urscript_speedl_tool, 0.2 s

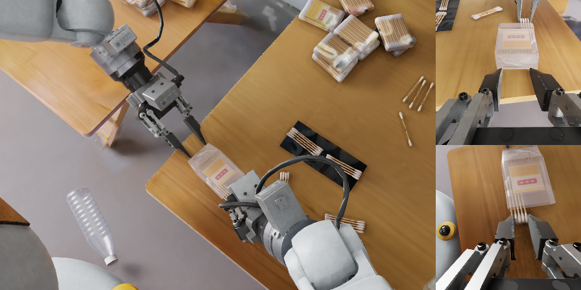R 30 958 295, -36 79 50, 82 0 58, 19. L -42 966 398, 62 49 -62, -71 0 -71, 37. Camera 974, 0 92 38, 100 0 0

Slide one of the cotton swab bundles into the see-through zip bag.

speedl(in_tool([0.022, -0.005, 0.017, 0.00, 0.00, 0.00]), a=5) # right
rq_move(214) # right
speedl(in_tool([0.000, 0.000, 0.000, 0.00, 0.00, 0.00]), a=5) # left
rq_move(161) # left
